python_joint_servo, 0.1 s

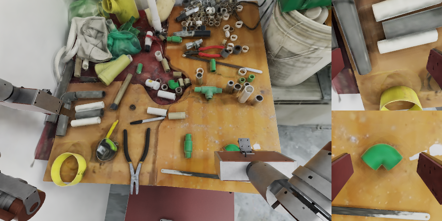R joints 138 -75 -135 -105 33 111 46, 421 -185 51, 35 4 -94, 12 -99 0, 67. L joints -116 -88 105 -109 -11 132 -19, 479 415 106, 4 -1 -100, -3 -100 1, 84. Camera 348 -58 589, 32 18 -93, 13 -98 -15
right.servo_j([2.405, -1.307, -2.356, -1.835, 0.584, 1.930, 0.806])
right.gripper.move(0.067)
left.servo_j([-2.028, -1.539, 1.830, -1.906, -0.193, 2.296, -0.327])
left.gripper.move(0.084)

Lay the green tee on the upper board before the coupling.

right.servo_j([2.405, -1.307, -2.356, -1.836, 0.585, 1.930, 0.806])
